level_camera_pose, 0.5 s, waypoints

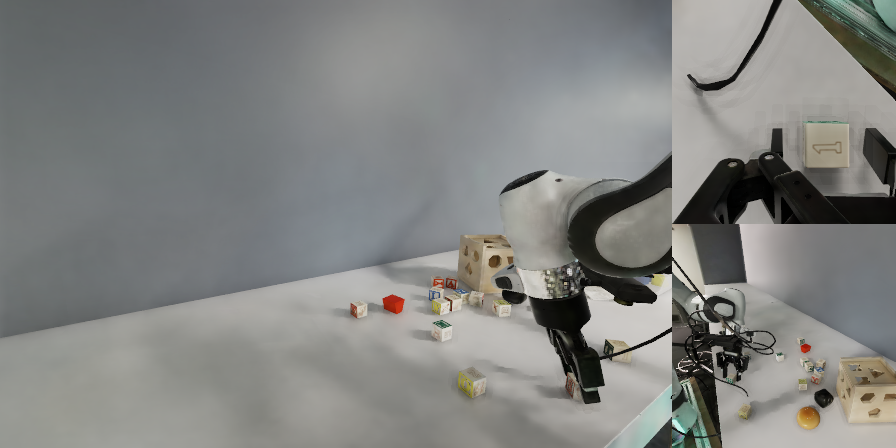R 396 350 468, 33 94 -7, -23 0 -97, 61. Camera 372, 0 19 98, 100 -1 0
R599587367533594493477500403061

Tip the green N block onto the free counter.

R599587367533594493477500403019
